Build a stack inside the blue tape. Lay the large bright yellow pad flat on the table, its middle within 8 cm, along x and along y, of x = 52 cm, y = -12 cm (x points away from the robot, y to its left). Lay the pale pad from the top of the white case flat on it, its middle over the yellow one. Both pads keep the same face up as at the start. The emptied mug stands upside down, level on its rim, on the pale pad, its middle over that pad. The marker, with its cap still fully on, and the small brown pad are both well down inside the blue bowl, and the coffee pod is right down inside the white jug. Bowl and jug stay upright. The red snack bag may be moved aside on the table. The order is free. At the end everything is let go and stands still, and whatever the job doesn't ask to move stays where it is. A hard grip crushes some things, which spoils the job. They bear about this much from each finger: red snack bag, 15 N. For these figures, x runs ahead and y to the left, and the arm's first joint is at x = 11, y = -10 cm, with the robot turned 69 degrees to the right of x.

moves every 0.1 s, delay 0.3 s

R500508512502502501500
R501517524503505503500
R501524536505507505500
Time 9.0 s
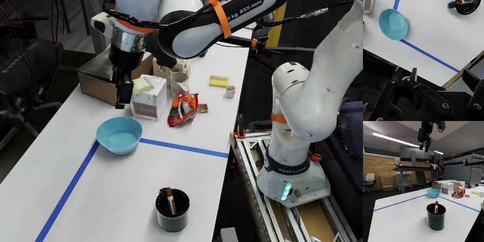C542 R457646427471595508522515404088e595568428

R501527543506509505500
R502527544506509506500
R502527543506509506500
R503527542505508507500
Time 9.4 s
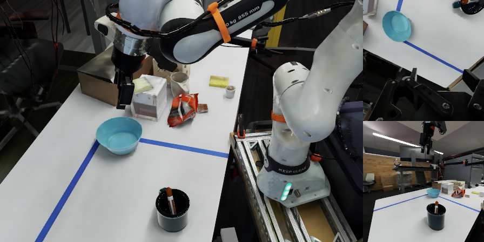C542 R457651433470595512518518403088e595568427

R504527542504508507500
R505527541503508507500
R506527541502507507500
R507526540501507507500
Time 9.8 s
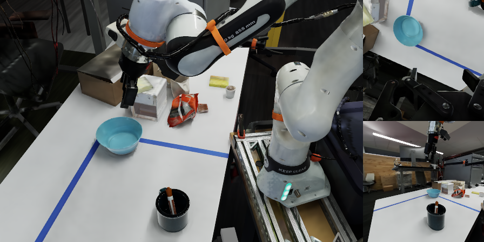C542 R458659445466592519508523403088e595568426

R508527540500507507500
R509527540500507508500
R510527539499506508500
R512528539498506507500
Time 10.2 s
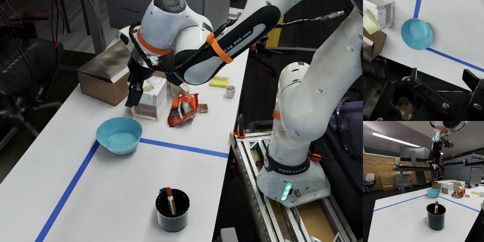C542 R460667457461589523500525403088e592567425

R512528538497505507500
R513527537497505507500
R515528537497504506500
R518528536498503505500
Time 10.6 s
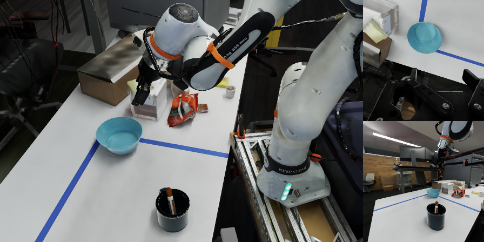C542 R463676469456587524491522403088e588567426

R520528535498502505500
R522528533497502504500
R522528531497502504500
R523527527497502503500
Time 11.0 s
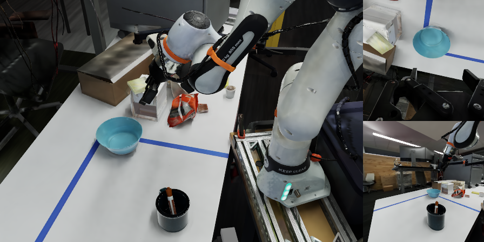C542 R468684480452585523484517403088e583566430

R524526525497502502500
R526526524496502502500
R527525523496501502500
R528525522497501502500
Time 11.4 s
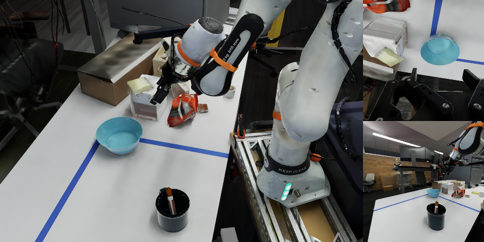C542 R477693490450584522479513403088e580567439

R530524520497500503500
R530523517498499505500
R529522515498498506500
R528522512498498509500
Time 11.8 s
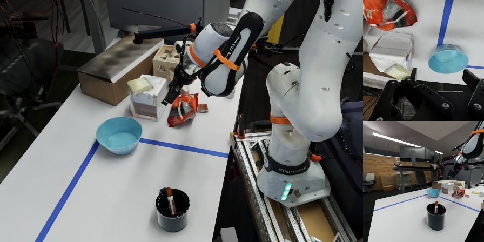C542 R486701499451585520475509404088e580569448

R527522511497497511500
R526523510498497514500
R525523510498496516500e567549553
R524524509499496518500
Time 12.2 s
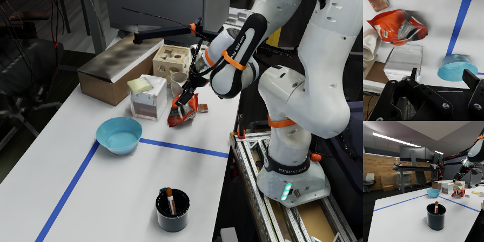C542 R498708506449583522472508404088e584573457

R523524511500496520500
R522523515502497522500
R522522518504497523500
R523521521504497524500
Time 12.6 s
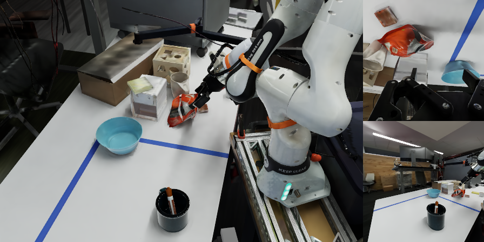C542 R510715510441578521473505404088e600583468

R523522523504497523500e629633452
R522521528505497521500
R519517532506497521500
R513511537506496519500e566637415
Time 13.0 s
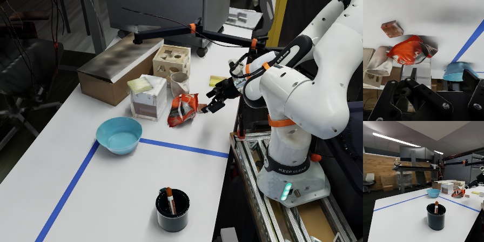C542 R521723514430569520475503403088e625602469

R512508543506496516500e539617431
R510507548504495511500
R509508549503494506500
R502505538502494503500
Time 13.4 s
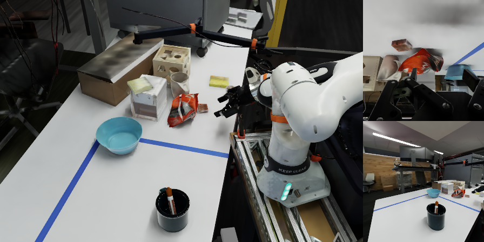C542 R532731519422560518477500403088e652631450

R501505534501494501500e496516520
R501506529500493499500e494505525
R503508526499493498500
R503508522499494497500
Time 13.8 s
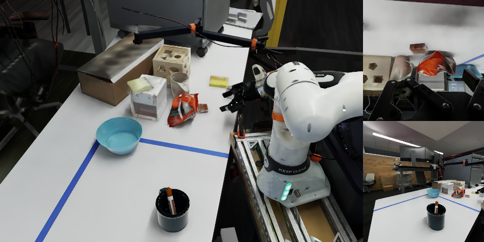C542 R537733531419555517480501402088e656648441

R499509516499495498500
R495510511500495499500
R492510507500496499500e493500521
R490510507500496500500e493499521
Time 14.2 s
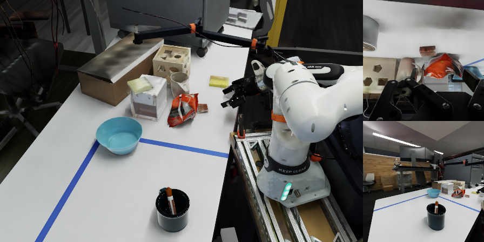C542 R539735538419557513484500401088e654648447

R491510507500497500500
R493511507
R494511507
R496509505
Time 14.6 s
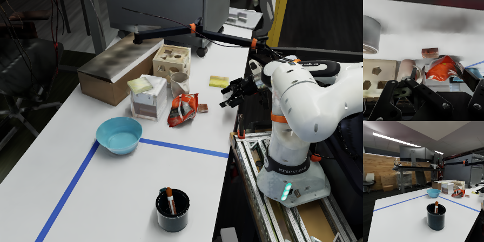C542 R537737540419558511486499401088e653648451

R497507505e496498511
R498505504e496498509
R499505504
R499505503
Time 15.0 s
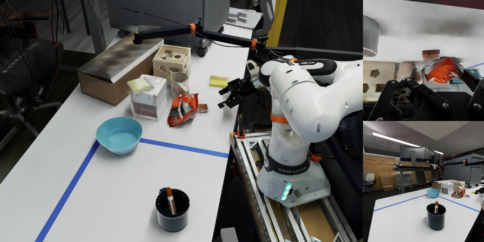C542 R536738541419559509487498401088e652648455

R500505503
R500504502
R500503502
hold
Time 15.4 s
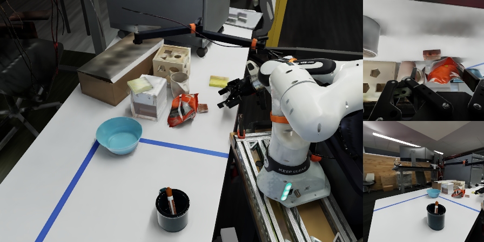C542 R535739541419558510487499401088e651648455

hold
hold
hold
hold
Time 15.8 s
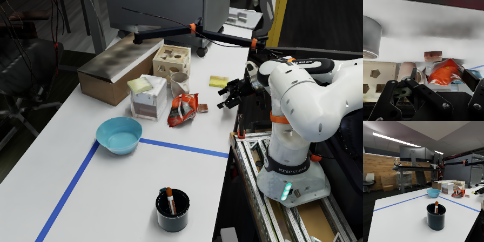C542 R535740542419558510488500401088e651648457

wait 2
R499499499e502506496
R498498498500499500500e504520488
R499498499e506534479
R499498499e506540475
R499497502498501503500e506538477
R499496504498502504500
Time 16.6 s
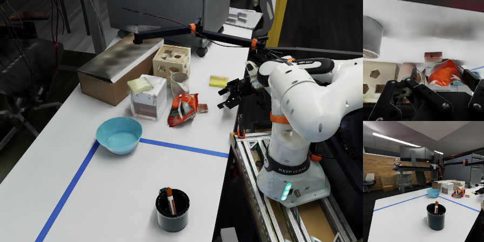C542 R535740542420560510489501401088e651648456

R498497505499502503500
R497497503
R497497502
R498498501
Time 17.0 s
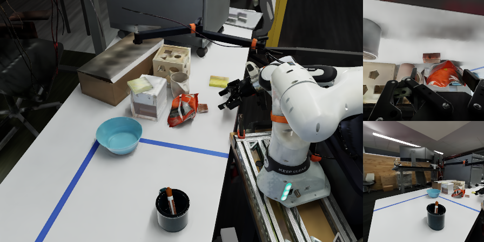C542 R536740541420559510488501401088e652654452

hold
hold
hold
hold
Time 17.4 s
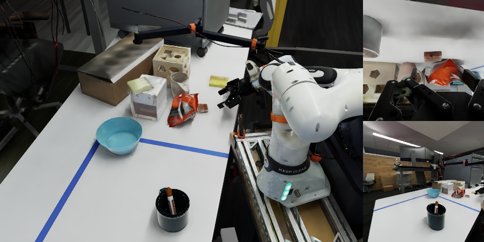C542 R535739542420560509488500401088e652656452

hold
R496502500500501501489
R493503500500502502489
R490504501500503502492
R487504501501503502500e495490517
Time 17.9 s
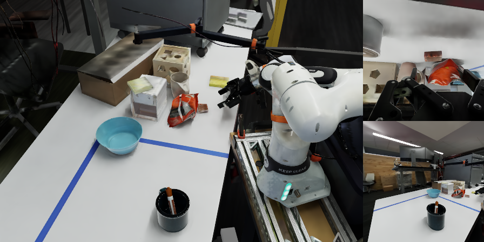C542 R536739542420560509488500401087e652656452

R485505502501504502500e493487521
R484506501501504502500
R485506500501503501500
R488505500501503500500
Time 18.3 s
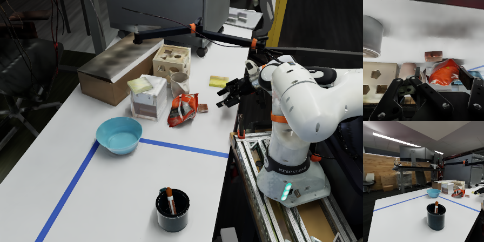C542 R535739543420560510487499401077e652656452

R490505501500504499500e491477525
R490505501500504499500e490475526
R491505501500504498500
R494504501501503497500
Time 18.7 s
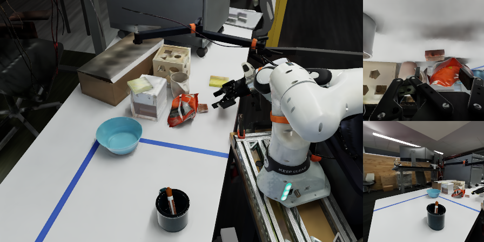C542 R531741543419558512484499401077e651657456

R496503502501503496500
R498502502501503495500
R498502503501502495500
R498503503501502495500
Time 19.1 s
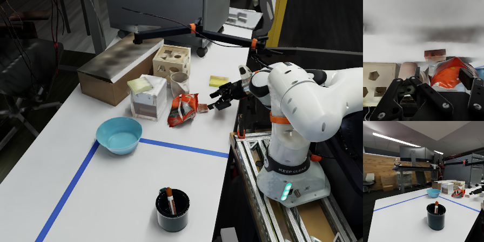C542 R526743543418555515481498402077e649657460

R498503504501502494500
R499502505501502494500e486465529
R500503506501502494500
R501504506501501493500
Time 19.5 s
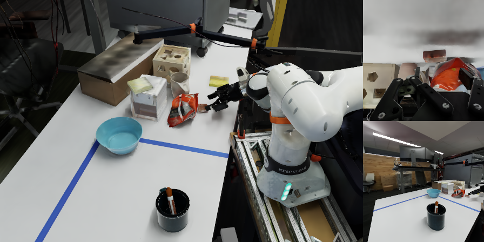C542 R524744543418555517479498402077e648657462

R503506507502501493500
R504507508502501492500
R504507509502501493500
R505505509501500493500
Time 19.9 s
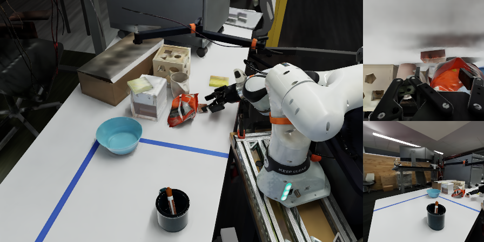C542 R521745542417554518477497403077e646658465

R505505510501500493500
R504505511502501493500e486470526
R503506511502501493500e485472527
R502506511502501494500
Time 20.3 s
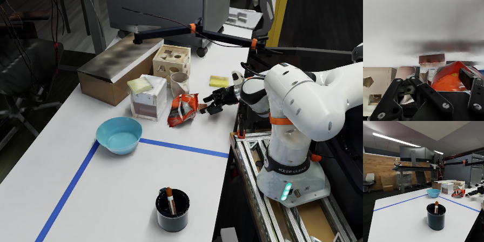C542 R519748542418554517477497403077e645658468

R503506511502500494500
R504505512502501494500
R505502512503501494500e487474522
R505500512503501495500
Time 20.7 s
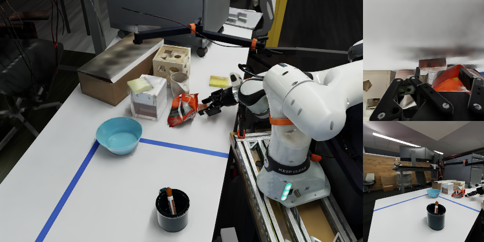C542 R518750542418555517477496403077e643658470

R506498512503501495500
R507498512504500495500
R508497512504500495500
R508497512504500495500e491474516
